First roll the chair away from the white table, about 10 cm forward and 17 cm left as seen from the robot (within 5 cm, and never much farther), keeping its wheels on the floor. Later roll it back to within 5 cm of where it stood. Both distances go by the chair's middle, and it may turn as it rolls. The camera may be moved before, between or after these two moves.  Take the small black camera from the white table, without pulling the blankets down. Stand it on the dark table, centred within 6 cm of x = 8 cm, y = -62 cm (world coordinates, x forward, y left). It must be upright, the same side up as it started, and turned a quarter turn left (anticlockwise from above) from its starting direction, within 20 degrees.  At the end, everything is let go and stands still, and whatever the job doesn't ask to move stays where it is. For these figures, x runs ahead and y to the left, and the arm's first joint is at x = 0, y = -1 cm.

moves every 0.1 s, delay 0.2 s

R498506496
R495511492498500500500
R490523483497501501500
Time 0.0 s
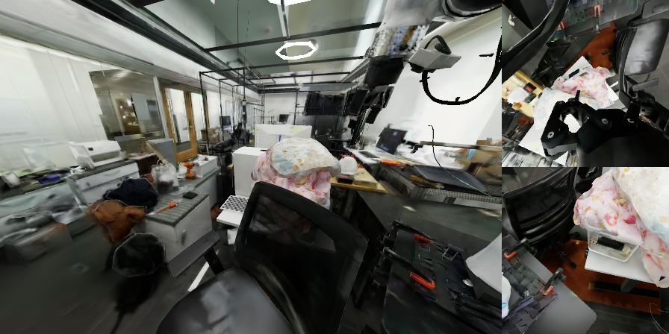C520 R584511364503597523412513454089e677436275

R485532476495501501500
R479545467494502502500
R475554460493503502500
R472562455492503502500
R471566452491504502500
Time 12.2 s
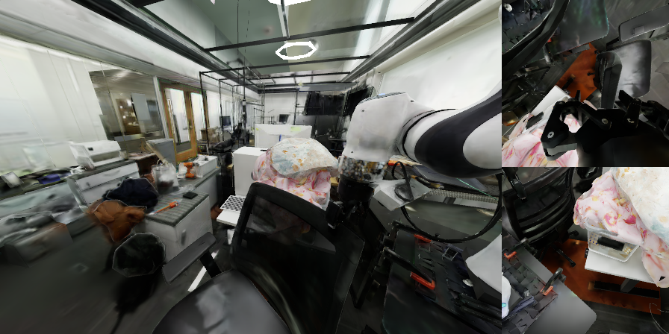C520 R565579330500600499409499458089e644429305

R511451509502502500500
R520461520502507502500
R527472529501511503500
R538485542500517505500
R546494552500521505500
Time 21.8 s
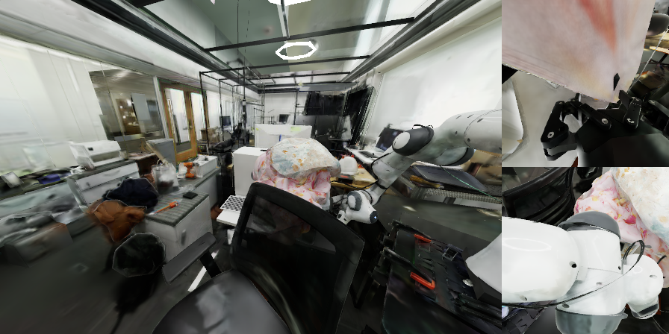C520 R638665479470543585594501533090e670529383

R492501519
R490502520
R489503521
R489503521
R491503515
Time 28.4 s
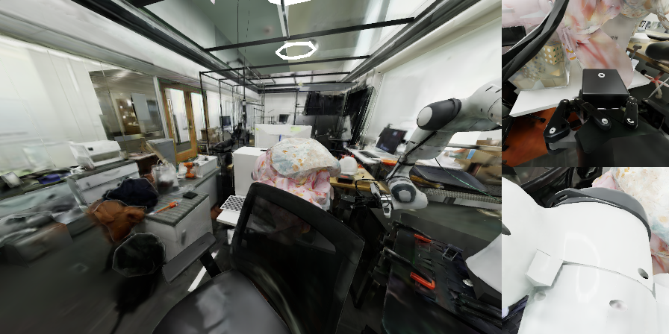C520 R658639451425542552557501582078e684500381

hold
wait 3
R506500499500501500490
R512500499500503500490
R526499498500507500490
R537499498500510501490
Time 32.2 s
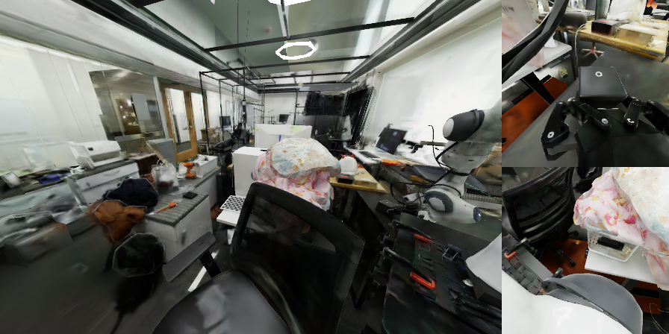C520 R730650451477557579596499529089e702506373

R493491487468499493500
R495494487468500493500
R496498489468500492500
R499501491468500492500
R501503496469501491500
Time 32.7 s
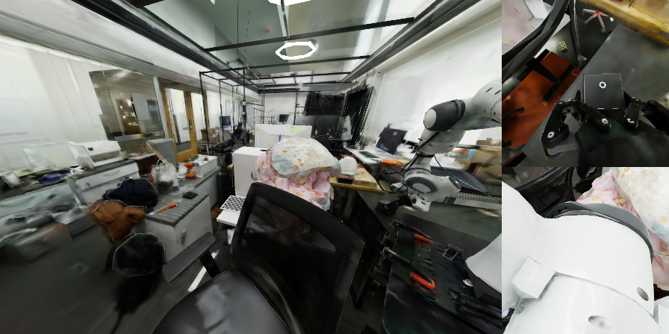C520 R729647450483584552595501530089e687498380

R503505499469501490500
R504509500472501490500
R503512499474500491500
R505512498479500493500
R506511497482500494500
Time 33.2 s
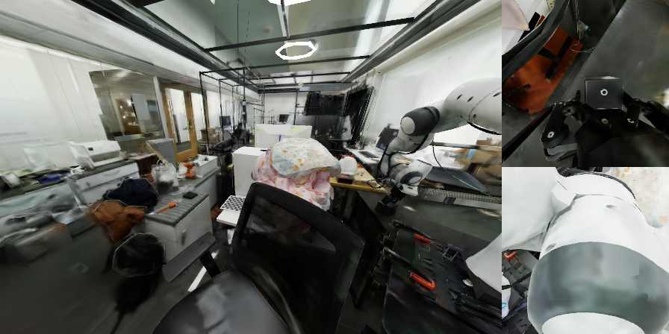C520 R727646450493598518596501529089e670500385

R506510496488500496500
R506507496492500498500e500514500
R505505496495500499500e504508500
R504503496496499500500
R503502497497499501500
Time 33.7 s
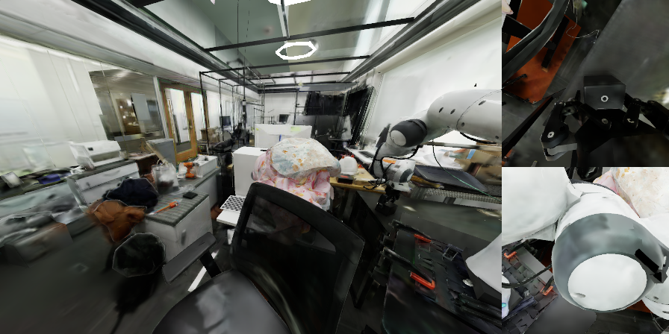C520 R728648450500600502596500529089e663507386

R503502498
R502502498
R501502499
hold
hold
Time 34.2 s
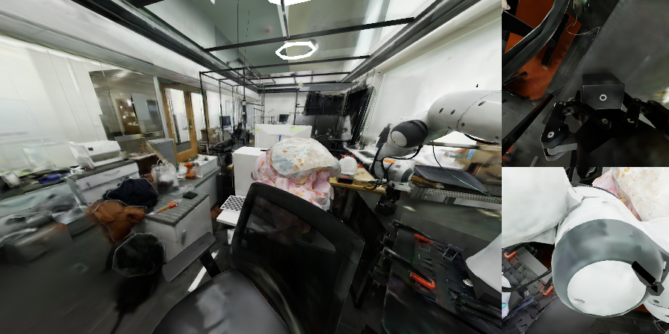C520 R729649449499600500596501529089e664508386

hold
hold
hold
hold
R499500500500500500473
R499501500500500500473
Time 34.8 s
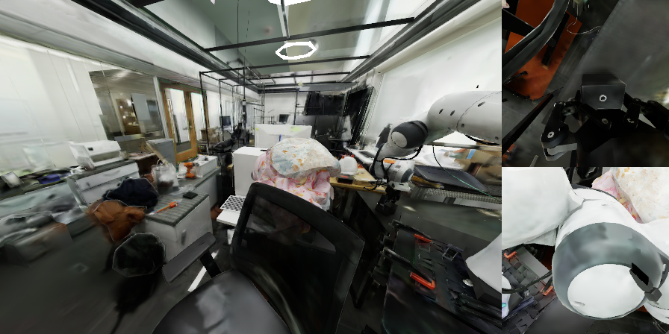C520 R729649449499600500595501530089e665508386

R499501500500500500476
R499501500500500500484
R499501500500500500484
R499501500500500500484
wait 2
R500494499
R500487499
R502482497500496500490
R504478495500493500490
R508478491500485500490
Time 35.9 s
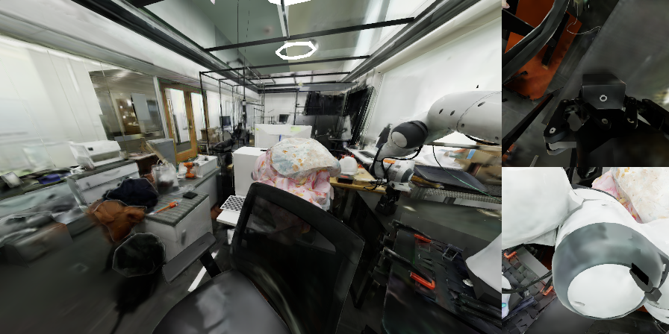C520 R729649449499600500595501530078e665508386

R512479486500479500490
R516481480501471500490
R521483476501466501490
R525484473501458501490
R526485472502453501490
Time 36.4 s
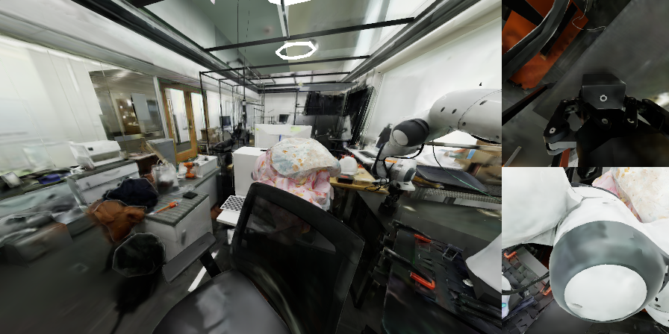C520 R733647446500600498585501553078e667506385

R527485471503449501490
R526485470503447502490
R525484470502446502490
R525484471502446501490
R522484474502451501490e532470485
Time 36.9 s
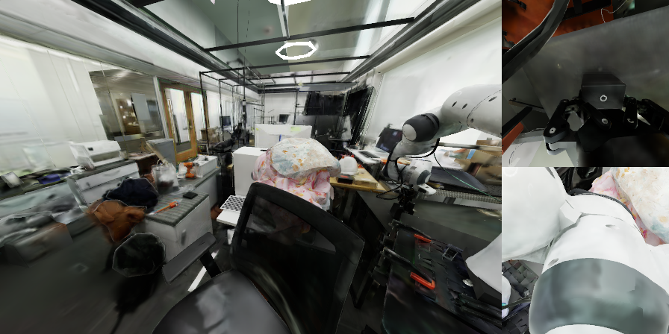C520 R743647436500600497544503590078e675503384

R519484476503455501490e530471485
R515485479503462501490
R513485482503467500490
R509490486502474500490
R505496489502479500490
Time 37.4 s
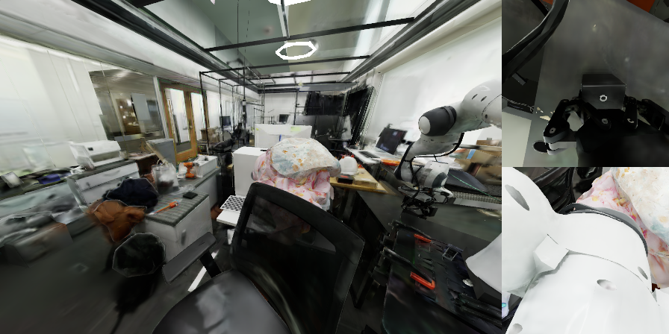C520 R753647427499600498485502599078e687499380

R502503493502486499490
R501507495502491499490
R502505496501495498490
R503502496501496498490
R504501497501496498514
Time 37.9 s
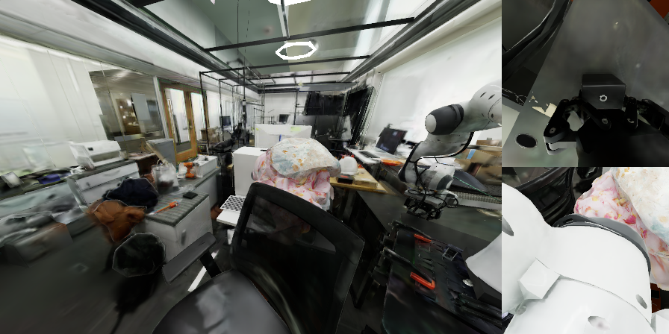C520 R754649425498600498470501595078e690499379

R504501497501497498511
R504501497501497498511
R504501497501497498505
R503501496
R502500496
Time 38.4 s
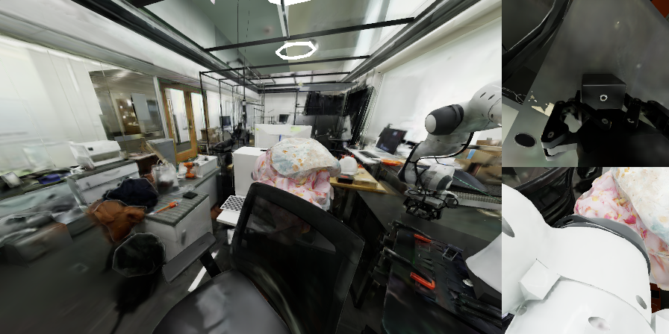C520 R754649425500600499469501595089e690499379

R500499497
R499498498
R498498500
R498498500
R498497500
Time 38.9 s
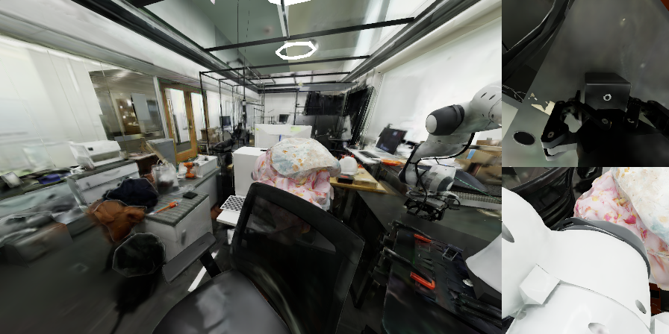C520 R755650424500600499467501594089e691500378

R499497500
R499497500
R499497500
R499498500
R499498500
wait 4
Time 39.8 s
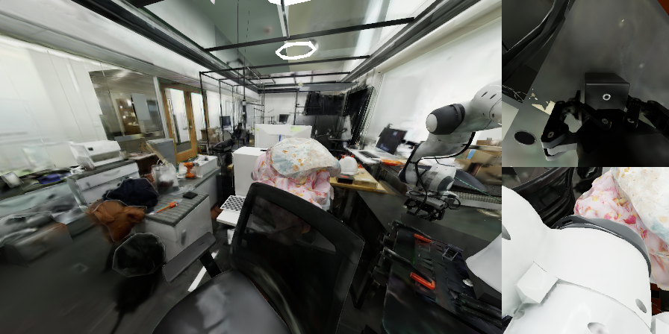C520 R755649424500600499467501595089e691498378

R497495499
R494489498
R489478497
R484468496
R477464493
R471464490
R466469486
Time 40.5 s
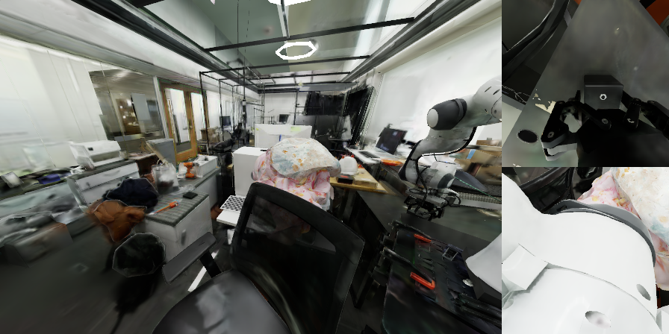C520 R752644424500600500468500595089e689493378

R462474484
R467480485
R473484487
R485489492
R494493495
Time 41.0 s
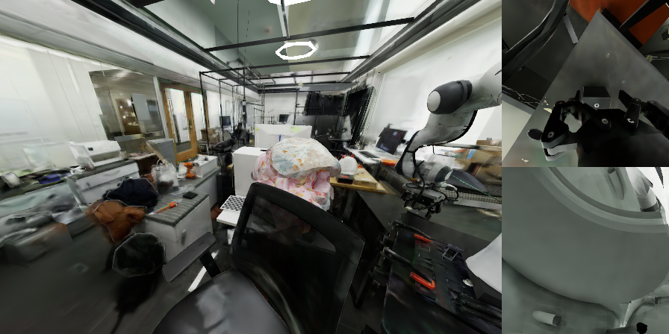C520 R738635420499600499467501594089e682481377

R501496498
R504498500
R504499502
R504499502
R504499502
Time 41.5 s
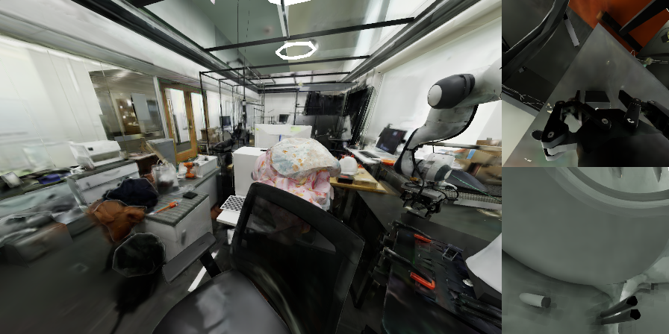C520 R736633418500600498467501594089e680477376

R503499502
R502499501
R502500501
hold
hold
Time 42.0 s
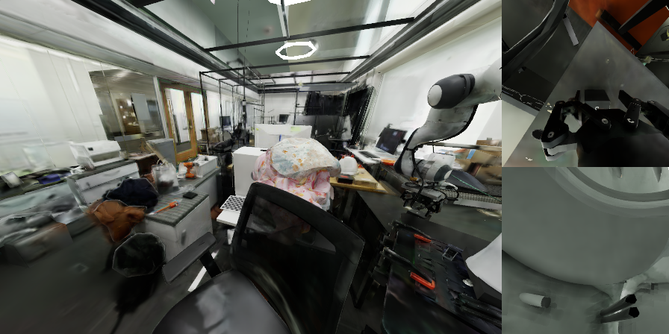C520 R736633418500600499468501595089e680477376

hold
hold
hold
hold
hold
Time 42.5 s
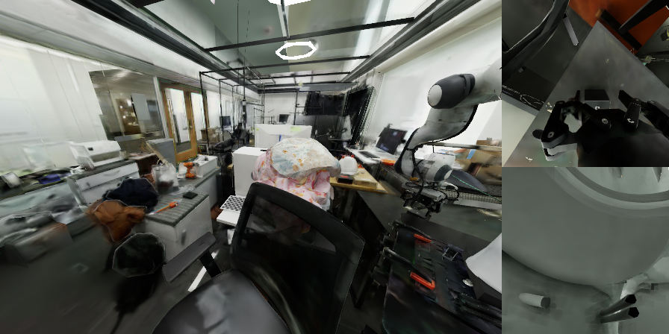C520 R737633418500600499467501595089e680477376

hold
hold
hold
hold
hold
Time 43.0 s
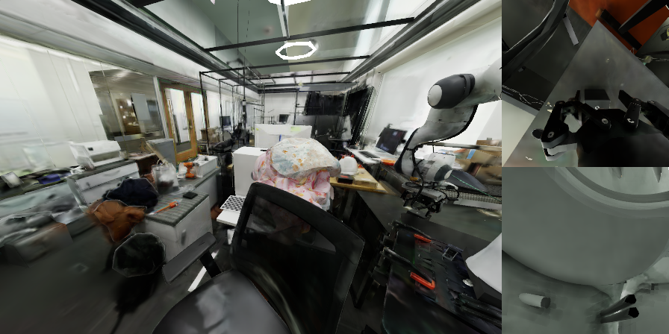C520 R737633419500600500467501595089e680477376

done
